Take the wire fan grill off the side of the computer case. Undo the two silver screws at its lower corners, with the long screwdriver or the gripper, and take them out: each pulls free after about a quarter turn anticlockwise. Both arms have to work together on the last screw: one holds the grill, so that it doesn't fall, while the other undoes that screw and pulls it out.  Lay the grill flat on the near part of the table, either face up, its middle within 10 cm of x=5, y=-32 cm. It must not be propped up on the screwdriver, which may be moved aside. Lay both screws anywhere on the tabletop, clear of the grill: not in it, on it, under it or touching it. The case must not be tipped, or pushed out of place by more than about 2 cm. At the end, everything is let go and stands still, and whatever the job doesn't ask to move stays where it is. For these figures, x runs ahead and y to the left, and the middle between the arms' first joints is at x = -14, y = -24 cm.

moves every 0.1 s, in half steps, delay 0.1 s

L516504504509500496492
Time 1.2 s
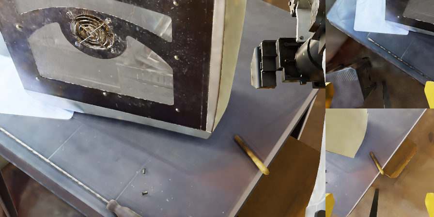C553 R551637368499589546600500503093 L416638369501588547600499500093

L529510507516502492492
L550512514532502485483
L571496522548502481487
L584486529560502476480
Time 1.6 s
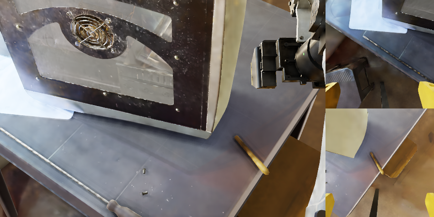C553 R551637368499589546600500503093 L419644368503587549600497499077

L585478540564500473486
L582476545565500469481
L583474549565500469487
L581468549568500467480
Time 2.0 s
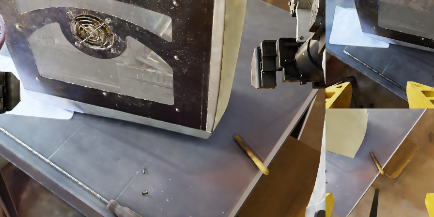C553 R551637368499589546600500503093 L432650370512574567599488495051

L579462548570498468486
L572456549570494468480
L570450548572492468487
L569444548572492466485
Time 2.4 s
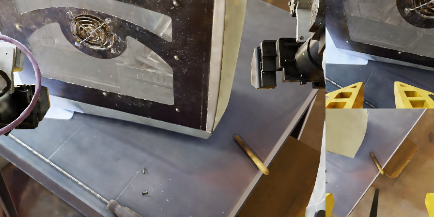C553 R551637368499589546600500503093 L446656374523555580597478487025

L565438545573492464491
L561430544573490462495
L558426541571492464500
L541428535560492467500
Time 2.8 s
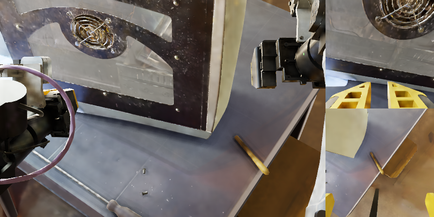C553 R551637368499589546600500503093 L458659379529532590594473479013

L531426526550492471500
L526422521544492474500
L527434515534494478500
L522450512527494482500
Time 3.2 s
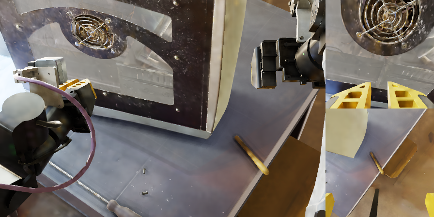C553 R551637368499589546600500503093 L465656383530514594592469475013

L515460508522494485500
L513466505520496486500
L513470505517498488500
L516472504515498487500
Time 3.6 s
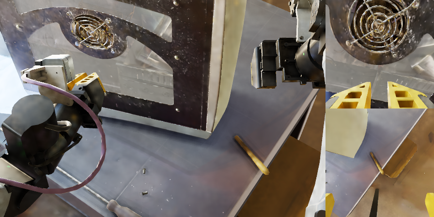C553 R551637368499589546600500503093 L468654384529507595591468474013

L514474503515498489500
L508474500513498489500
L502472499511498490500
L500474498510498492500
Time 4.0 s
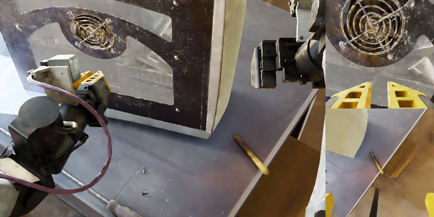C553 R551637368499589546600500503093 L470654385529503596591467474013

L500476498508500492500
L501478496508500492500
L500482498506500493500
L500488498505500495500
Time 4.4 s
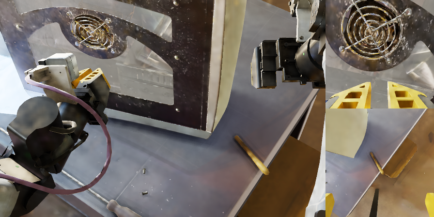C553 R551637368499589546600500503093 L470652385529500596590466473013

L500494498
hold
hold
hold
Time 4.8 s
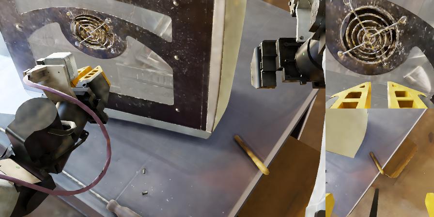C553 R551637368499589546600500503093 L470650385528498596590465473013

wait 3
L512504517
L523504530
L530502538
L530480538
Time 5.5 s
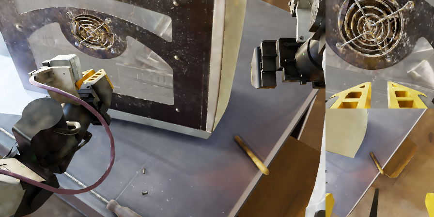C553 R551637368499589546600500503093 L472655387528502596590466474013

L525460533508500492500
L522460528508500492500
L517464523508500494500
L515470522507500496500
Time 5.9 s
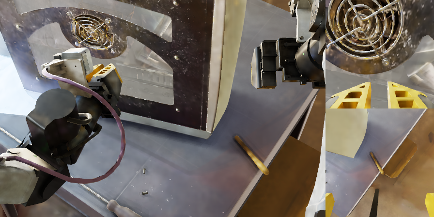C553 R551637368499589546600500503093 L475655391529502596590466474013

L513472524507500496500
L512470526507500496500
L510470527505498495500
L507470522505498495500
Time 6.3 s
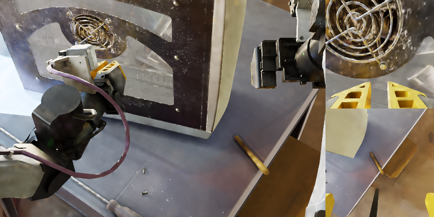C553 R551637368499589546600500503093 L476655393529502596590466474013

L506470518505500495500
L503476513505500497500
L503478513
L503478511
L505478512
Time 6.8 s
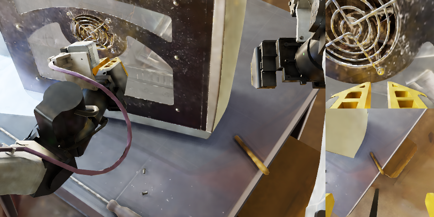C553 R551637368499589546600500503093 L477654394529501596590465474013

L504480509
L501488506
L499496504
hold
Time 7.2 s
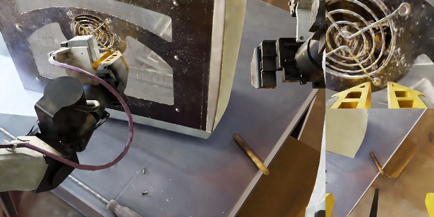C553 R551637368499589546600500503093 L477652395528499596590464473013

hold
hold
hold
L498502500500500500487
L498502501500500500487
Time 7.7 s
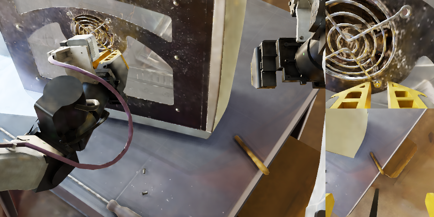C553 R551637368499589546600500503093 L477652396528499596590464474009

hold
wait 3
L500502498490502465496
L502500499478504429496
L502500499470506398496
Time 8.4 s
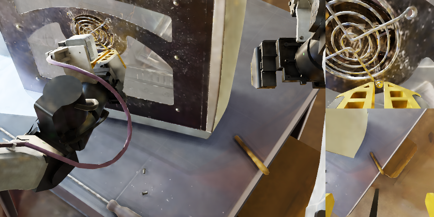C553 R551637368499589546600500503093 L477652396527499596587458475005

L502500499465506382496
L502500499463506374496
L502498499462506371496
L502498499460506369496
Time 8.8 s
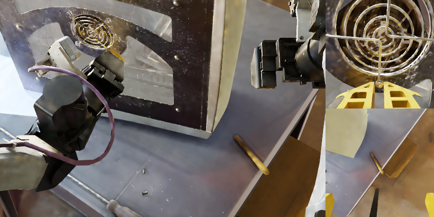C553 R551637368499589546600500503093 L477652396527499596553416484005

L503498497461506367496
L503498497461506367496
L503496497461506367496
L501496494470506398496
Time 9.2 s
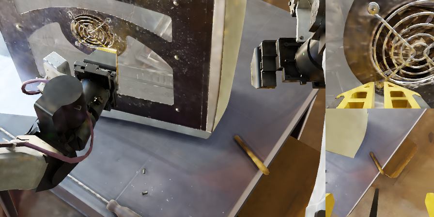C553 R551637368499589546600500503093 L477652396527499596493400501005

L501496494479504427496
L500496490488504456496
L498498483492502473496
L497498479496502483496
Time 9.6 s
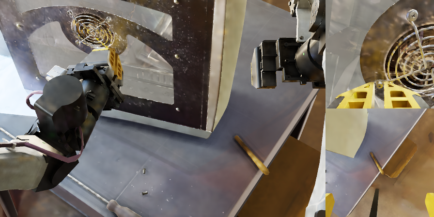C553 R551637368499589546600500503093 L477652396527499596460409511005

L497498479499502489496
L496496483499502494496
L494496482
L496496483
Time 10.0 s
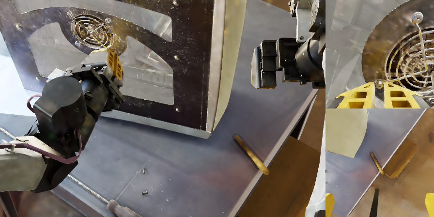C553 R551637368499589546600500503093 L477652395527499596456411512005

L497496481
L496496483
L495496486
L498496491
